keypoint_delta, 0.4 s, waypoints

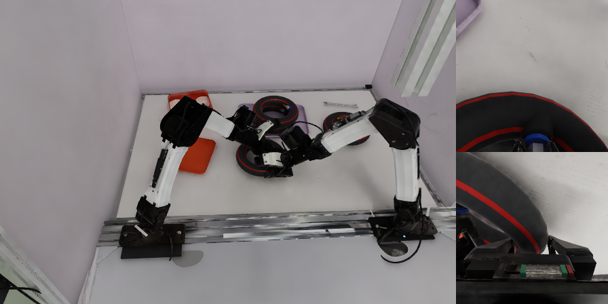R 142 909 810, -65 74 19, 15 37 -92, 43. L 171 889 893, 80 59 9, 30 -27 -92, 13. Camera 939, 0 71 71, 100 0 0

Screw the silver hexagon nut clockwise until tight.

R501502500505509487502499506 L497500499487516509513485486
